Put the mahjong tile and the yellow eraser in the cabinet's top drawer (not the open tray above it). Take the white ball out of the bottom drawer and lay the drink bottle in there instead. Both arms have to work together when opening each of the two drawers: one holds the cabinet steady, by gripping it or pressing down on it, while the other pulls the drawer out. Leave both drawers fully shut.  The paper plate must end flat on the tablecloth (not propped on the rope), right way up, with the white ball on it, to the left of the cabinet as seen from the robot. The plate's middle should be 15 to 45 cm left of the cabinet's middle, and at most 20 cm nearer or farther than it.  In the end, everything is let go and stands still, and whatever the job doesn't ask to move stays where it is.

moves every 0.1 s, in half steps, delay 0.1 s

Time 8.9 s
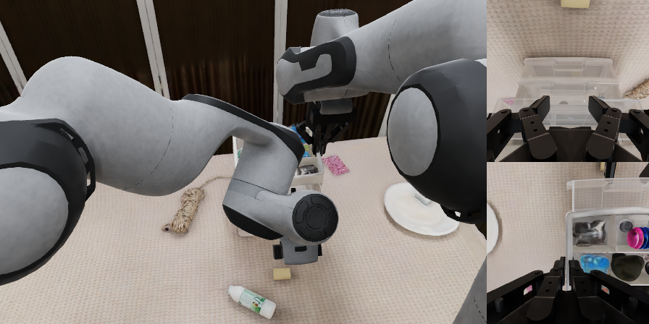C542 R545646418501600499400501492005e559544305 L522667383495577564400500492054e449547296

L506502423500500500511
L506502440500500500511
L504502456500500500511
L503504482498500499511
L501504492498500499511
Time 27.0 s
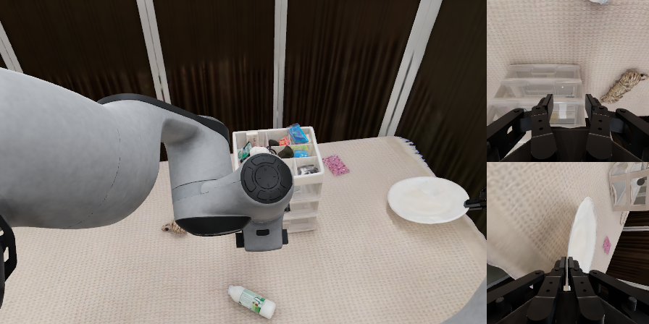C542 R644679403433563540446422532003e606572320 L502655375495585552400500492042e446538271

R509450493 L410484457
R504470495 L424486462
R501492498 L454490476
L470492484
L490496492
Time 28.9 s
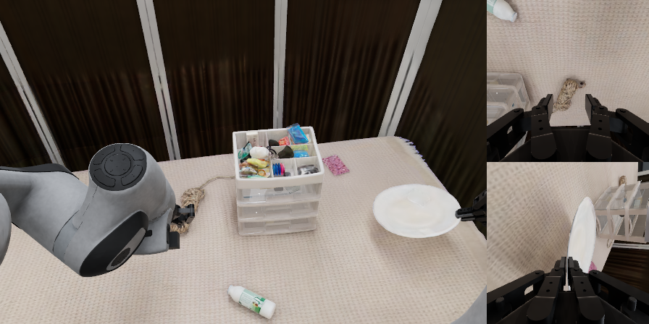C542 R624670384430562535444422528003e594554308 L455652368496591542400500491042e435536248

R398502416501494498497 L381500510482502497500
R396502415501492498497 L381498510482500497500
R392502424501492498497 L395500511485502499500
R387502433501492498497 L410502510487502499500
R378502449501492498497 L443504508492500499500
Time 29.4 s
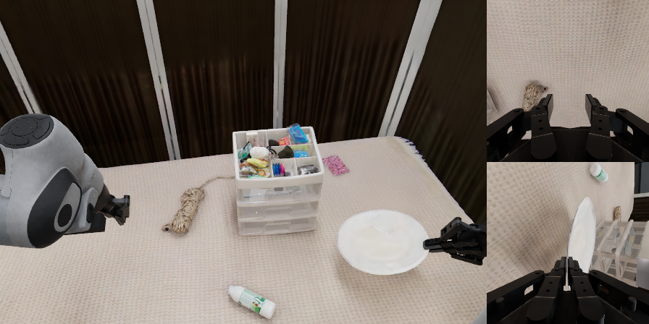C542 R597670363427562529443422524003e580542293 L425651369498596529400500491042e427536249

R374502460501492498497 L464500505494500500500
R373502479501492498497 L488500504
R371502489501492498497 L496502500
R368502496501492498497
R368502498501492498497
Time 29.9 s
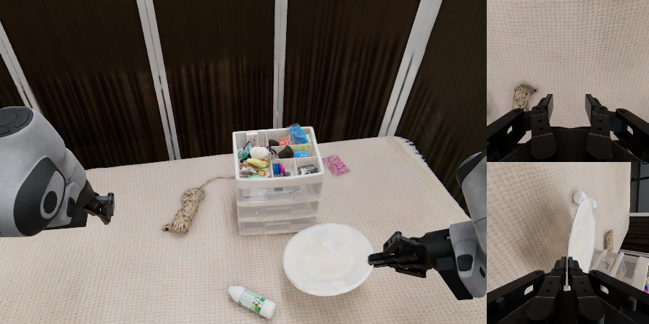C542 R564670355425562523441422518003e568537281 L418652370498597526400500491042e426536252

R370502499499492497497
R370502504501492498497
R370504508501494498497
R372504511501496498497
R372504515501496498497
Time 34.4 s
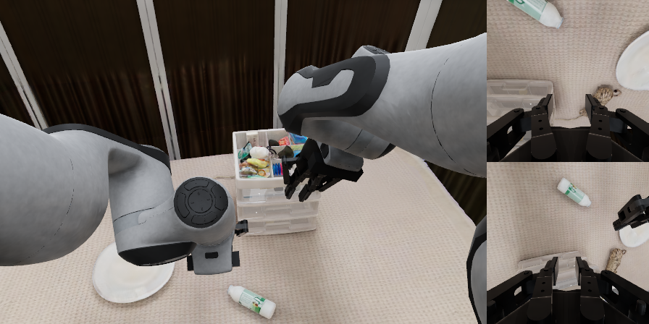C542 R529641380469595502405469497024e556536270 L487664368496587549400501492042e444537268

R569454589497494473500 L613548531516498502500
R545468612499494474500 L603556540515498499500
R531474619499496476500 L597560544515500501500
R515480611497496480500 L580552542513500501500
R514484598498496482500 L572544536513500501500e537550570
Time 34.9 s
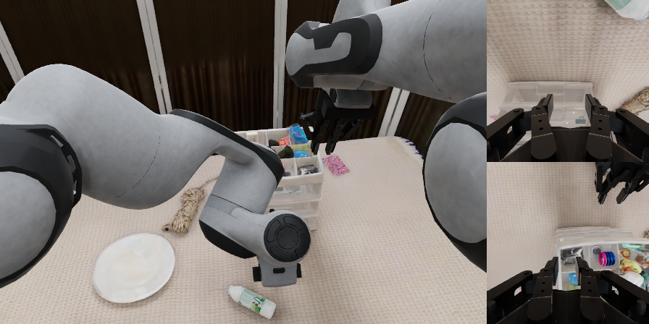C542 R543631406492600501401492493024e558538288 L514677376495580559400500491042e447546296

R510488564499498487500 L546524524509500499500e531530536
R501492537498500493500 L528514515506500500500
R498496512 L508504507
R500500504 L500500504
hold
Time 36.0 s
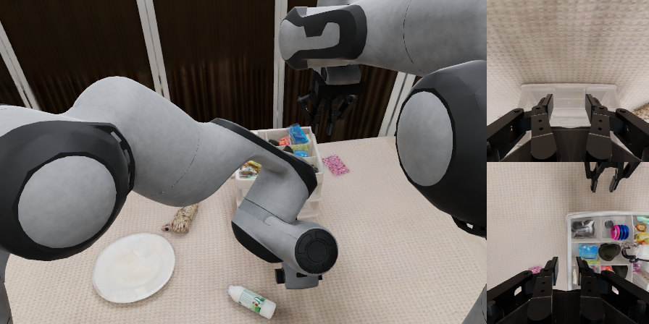C542 R545630418500600499400500492024e559542301 L523684381494577564400500491042e453555307

R499560504 L498564540
R499564504 L499564547501500498500
R499554502 L501548548
R499534502 L500516545
R500524500 L499504540
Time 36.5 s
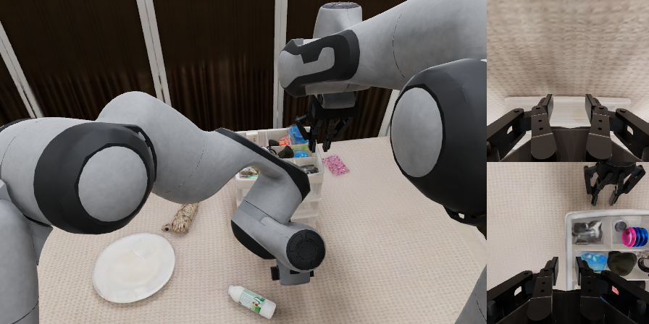C542 R545643418500600499400500492024e559544305 L521696391494577564400500491042e453564317

R499510502503500499476 L499500532
R499504502503500499476 L500502523
R498498499500500500480 L500504511500502500523
R501498498500500500489 L501502503500502500523
L500502500500500500521
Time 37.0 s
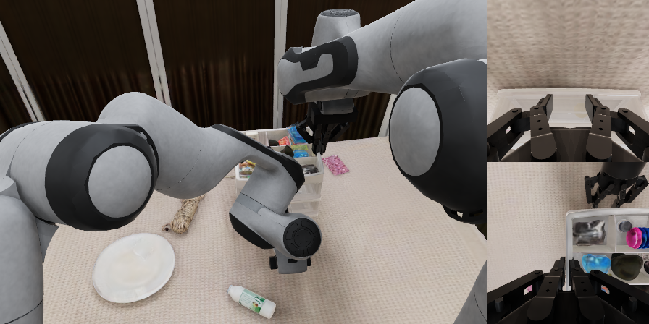C542 R545646418500600501400500492004e559544305 L521696397495577564400501492049e453567319

L500498504500500500512
L500498504500500500511
L500498504500500500511
L501498492500500500511
L503498480500500500511
L505498455500500500511
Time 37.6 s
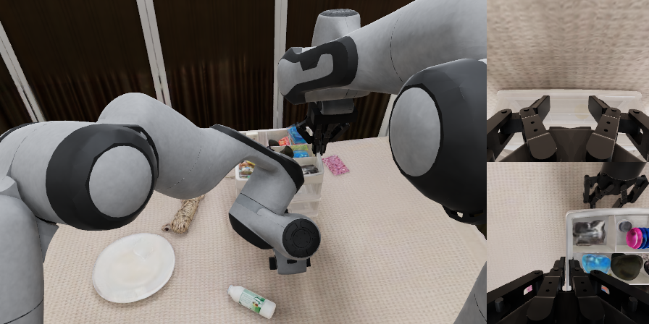C542 R545645418500600500400500492005e559544305 L521697396495577564400501492053e453566319

L505498436500500500511
L507500427502500501511
L505500431502500501511
L506500434502500501511
L507500432500500500511
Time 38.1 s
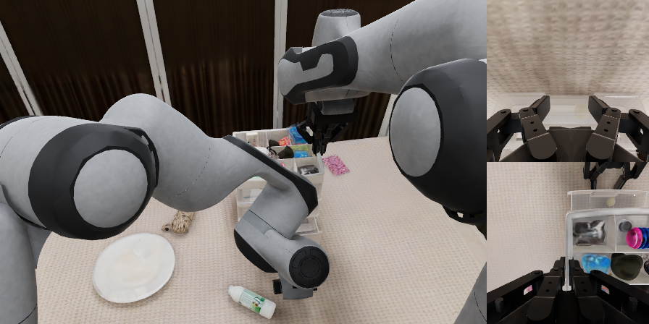C542 R545645418500600500400500491005e559544305 L522697381495577564400501492054e455562314

L508500430500500500511
L508500430500500500511
L505500448500500500511
L503500465500500500511
L501500485500500500511
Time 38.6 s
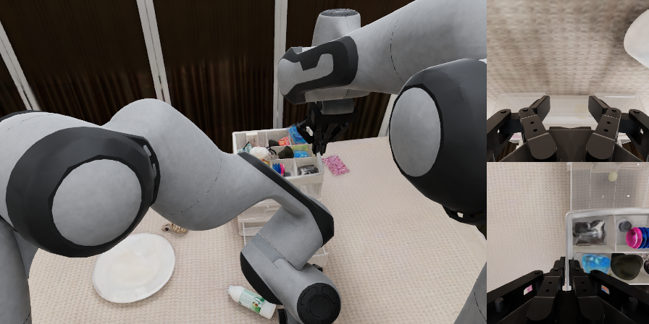C542 R545645418500600500400500491005e559544305 L524697366495576564400501491054e457558309

L500500494500500500511
R500500500500500500518 L501500496500500500486
R500500500500500500518 L501500496500500500486
R500500500500500500516 L501500496500500500486
R503504499498500499507 L501500498500500500488
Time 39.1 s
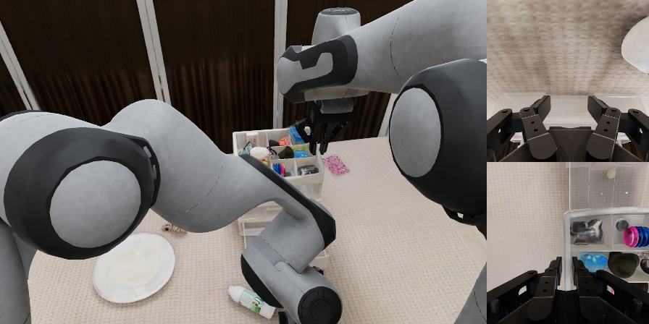C542 R544645418500600501400500491019e559544305 L524697365495576564400501491047e457557309

R504506501
R504504501
R500500500 L500500500
R500500500
hold
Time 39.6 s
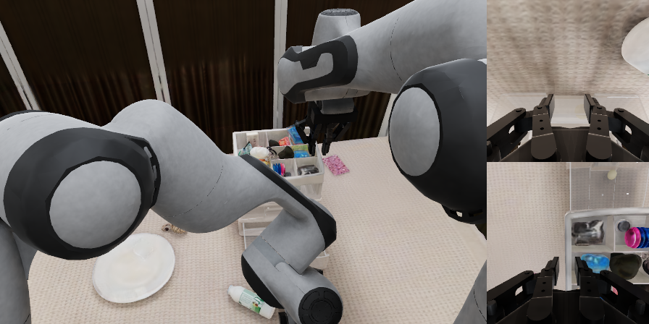C542 R545645418500600500400500492022e559544305 L524697365495576564400501491039e458557308

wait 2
R500490500 L502500490
R500478500 L502500479
R500452500500498500500 L506494468
R501436498500496500500 L509486465
R511444494499492502505 L510470468496500500500
R521462489497490501505 L508460473490500498500
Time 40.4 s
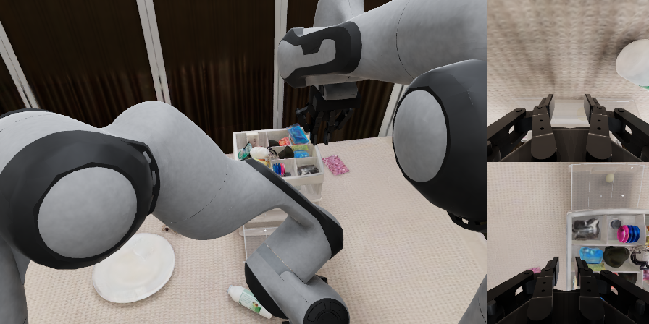C542 R545635418501600501401501489023e559542302 L526695358495577564400501492039e458555305

R555488480497486501508 L498444489471500497500
R577498472499484502505 L489436500454500497500
R592514450501484503509 L482442519446500496500
R589524436502482501506 L481456523451500498500
R544520457502488501500 L491482507468500499500
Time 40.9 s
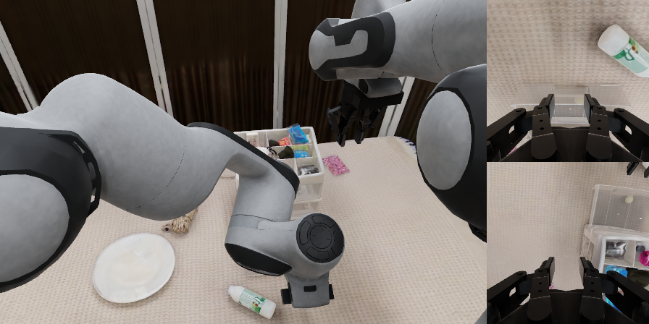C542 R563634410500600499403500476035e561540295 L525681359498593537400501491039e449548298

R534526451501486503507 L490486526462500498500
R539538433499478502507 L482492542449500498500
R551548412500480500509 L475494565442502495500
R537540426504484501500 L476496568451502494500
R512524458502490501505 L494502528468502499500
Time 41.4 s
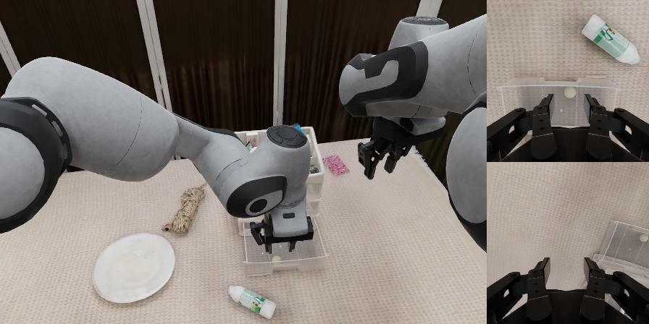C542 R575643393501600499408500461046e561537283 L518678370501600499400501490039e438553308

R508518473501494503500 L506496513480502501500
R505506491 L499496508493500502500
hold
L500504500e505498498
Le506496496
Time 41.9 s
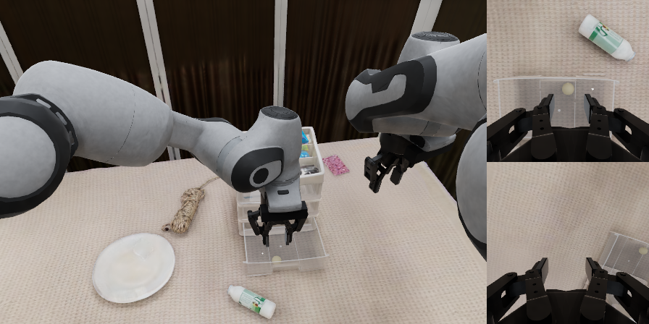C542 R577645388500600500409500457049e560536279 L518678373501599486400500491039e436559315

hold
hold
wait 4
L501512498
L501522498
L502548501
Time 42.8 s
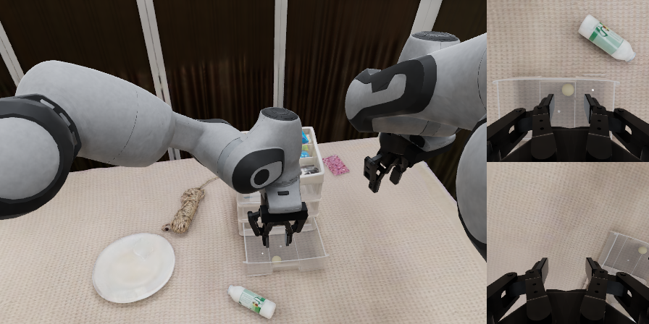C542 R577645388500600500410500457049e560536279 L518679373501599486400500491039e436560316

L501568503501502498500
L501574503
L503566503
L502542505
L502528505
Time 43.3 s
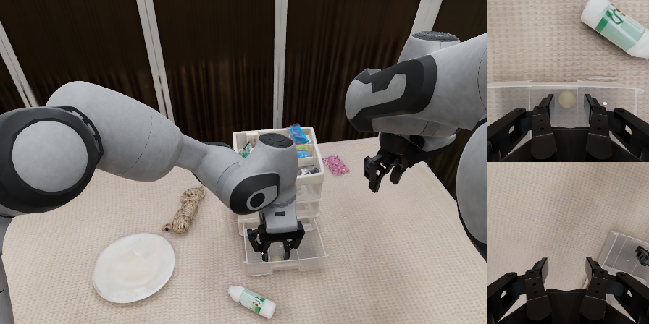C542 R577645388500600500410500457049e560536279 L518694372502599485400501492039e437567322

L500512504
L500504504
L503500503502500501461
L504500501502500501461
L502500501500500500464
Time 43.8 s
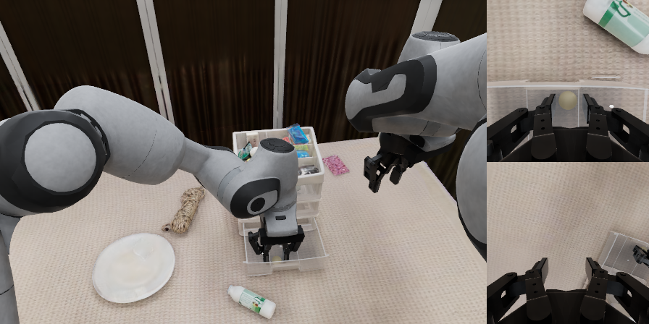C542 R577645388500600500410500457049e560536279 L518697373501599486400500492031e438568323

L500502500500500500474
L498502499500500500479
L498502499500500500479
L498490499500500500479
L500476500
L498444499
L499420497
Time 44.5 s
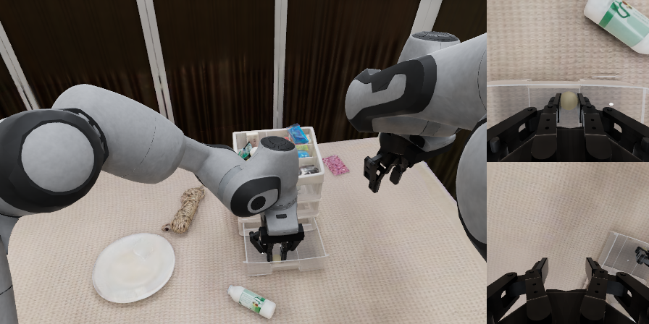C542 R577645388500600500410500457049e560536279 L518694373502599486400500492021e438567322

R493504491 L489420496
R485510483502496501500 L481436495502500501490
R465522463505490504500 L446464494503500499490e484456453
R452532447509486505500 L419480494504500500490
R436544426510482508500 L389492494504500500490
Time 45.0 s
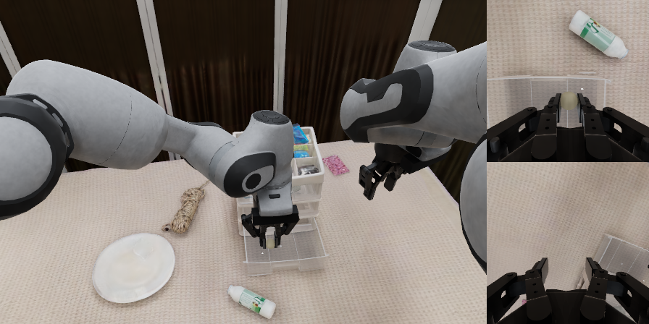C542 R572648383498600502412499453049e559536275 L511679373501599488400500492021e434557312

R426550420512478509500 L381498493504500500490
R420552418511476511500 L377500491505500498490
R421550422512478509500 L377498491507500498490
R417548427511478511500 L379498492506500500490
R411548431511478511500 L379498492506500500490
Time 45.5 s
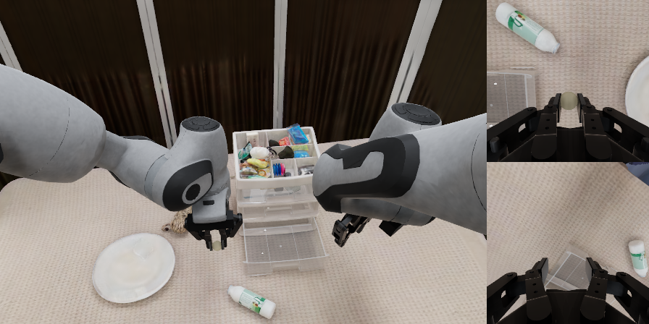C542 R552661363489599509424497435049e558536259 L479679372501600493400500492021e427547298

R403548439511478511500 L380498494
R399548446512478509500 L379500492504500500490
R394546453511476511500 L380498494506500500490e514482458
R392546456511476511500 L380498494506500500490e516484463
R407540468509482510500 L395500494
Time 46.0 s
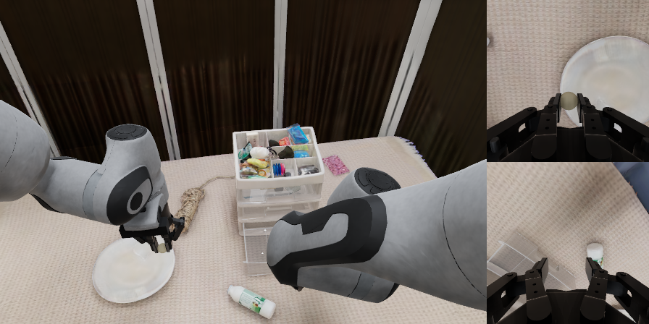C542 R526673347477596515440498420049e562537258 L446680371501600497400500492021e426542286

R420536474508484507500 L412500496504500500490
R446522485504490506500 L442500499
R464512493503494503500 L463500496
R487504501 L490498498
R496502500 L497496501
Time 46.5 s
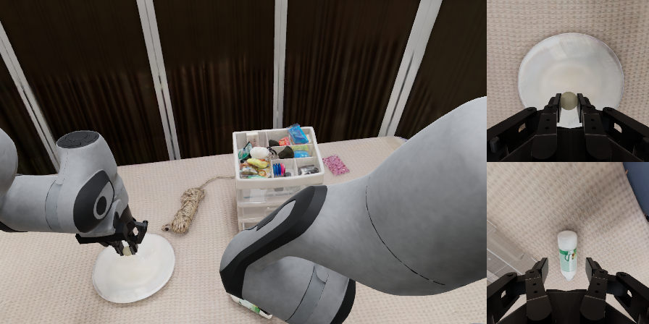C542 R511680341471594517449500414049e560536273 L429680370501600500400501492021e425540283

hold
R497500503
R497500503
R497500501
hold
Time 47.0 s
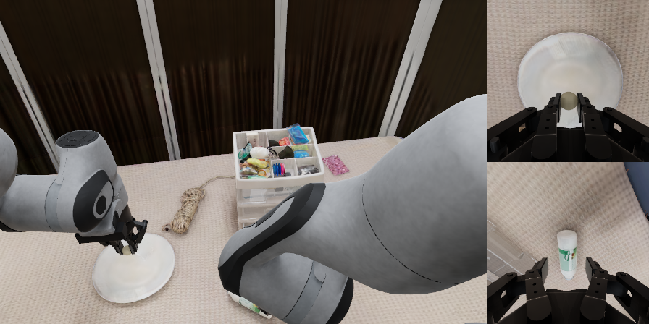C542 R511680342471594517449500414049e559536274 L429680370501600500400501492021e425540283

hold
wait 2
R495508502 L500512500
R492518503499498502500 L499522502
R486540509502496501500 L498552506
R481556516502494501500 L496572511
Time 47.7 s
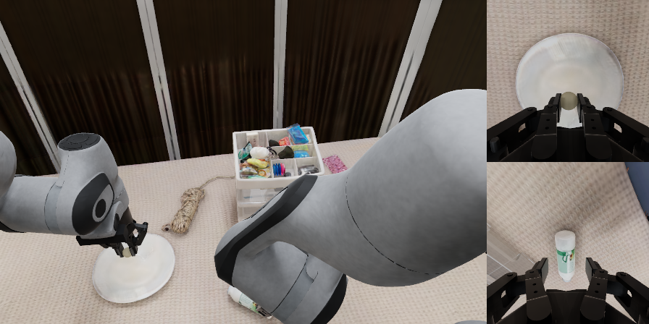C542 R510683342470594516450500413049e555536277 L429683370500600500400500492021e423542285

R476562517 L496574511
R478558517 L496560511
R488534510 L497536507
R492522505 L500528504
R497510503 L501516503
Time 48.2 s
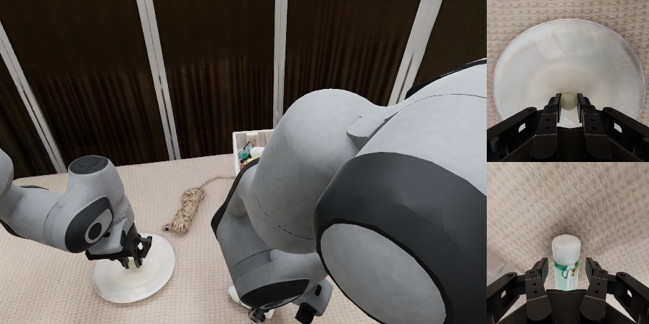C542 R506696344470594516452500412049e537542290 L428697371501600499400501492021e412549296

R499504502 L499508504
R500498500500500500460 L499502502500500500515
R500498500500500500460 L499502502500500500515
R500498500500500500460 L499502502500500500515
R500498500500500500463 L499502502500500500508
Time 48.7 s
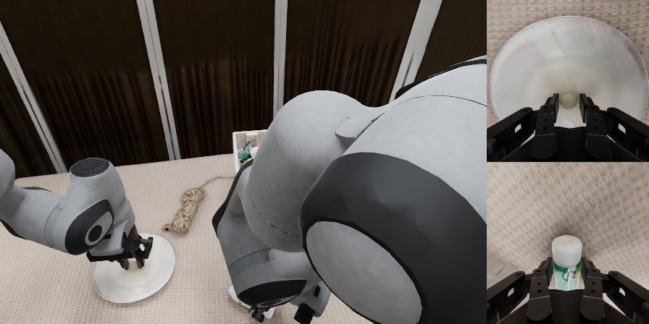C542 R505697345470594516452500412035e535542291 L428698371501600500400501492032e411550297

R501498498500500500466 L500492500
R501498498500500500467 L500480500
R500486500500500500467 L500446496
R500474500 L500420489
R500442500499502502490 L500410477
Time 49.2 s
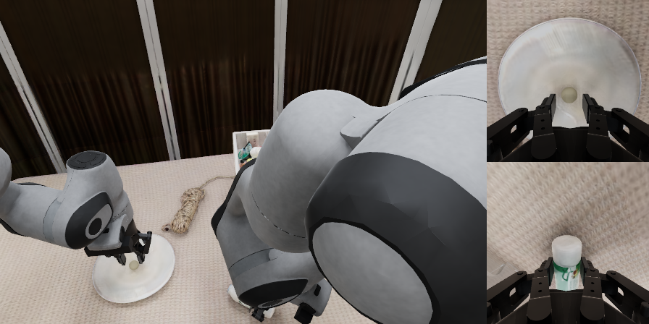C542 R505695345470594516452500412033e538541289 L428691372501600500400501492036e415547292

R501420496497502503490 L503418469
R507414503495502502490 L504444474
R514422508493502502490e611482418 L503464482
R536440540490504503490e577492444 L503488493
R553446568490506505490e553496463
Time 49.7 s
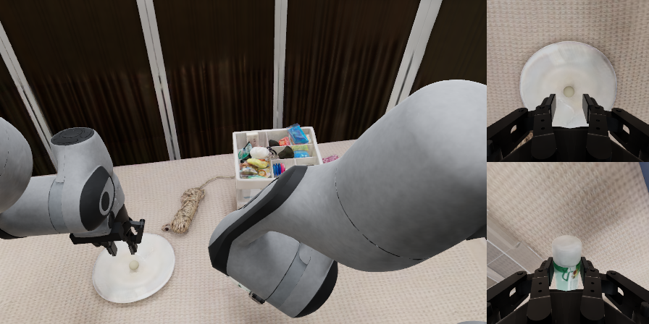C542 R506679347468594515451497413033e555536278 L428676367500600500400500492036e435538278

R577470594490506505490e519500505
R580496604490504505490
R559508591492502503490
R550504577492502503490
R533498549494502504490
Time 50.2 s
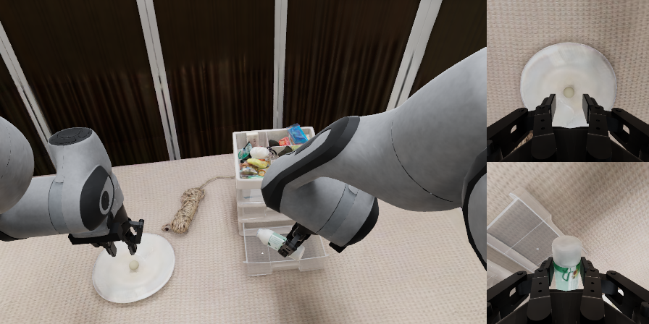C542 R524674369465593510446489416033e559537282 L428676367501600500400501492036e436538277

R523500530
R506502511
hold
hold
hold
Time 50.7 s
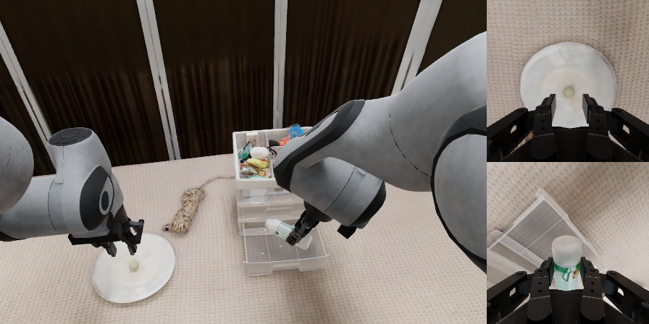C542 R528674375464593508446486417033e557538287 L428676367501600500400501492036e435538277

R499508508
R500516517
R499532530
R496540537
R496550528
R496556516
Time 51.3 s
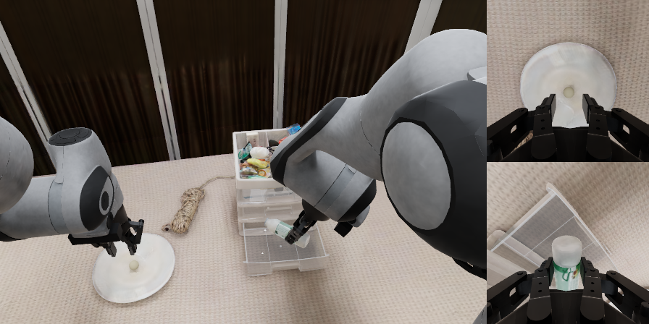C542 R528680380464593508446486417033e552540295 L428676367501600500400501492036e435538277

R499556504
R500552504
R499536504 L511500498502500501500
R499528502 L523502496504500501500
R500510504 L554504487510500502500
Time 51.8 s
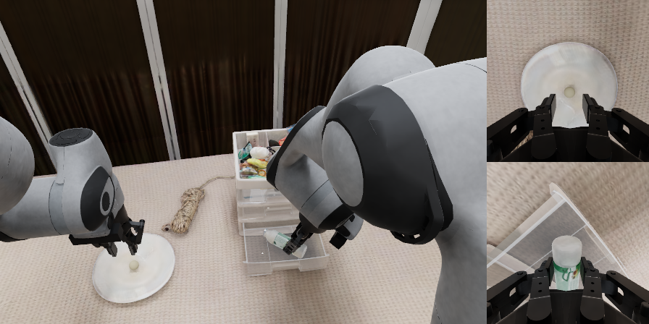C542 R527693381464593507446486417033e545545305 L429676367501600500400501492036e437538277

R500504504 L576504480512500502500
R501500503500500500514 L603506473516500504500
R500502500500498500511 L613508473518498503500
R501502498500498500511 L617508474521498502500
L614510471521498502500
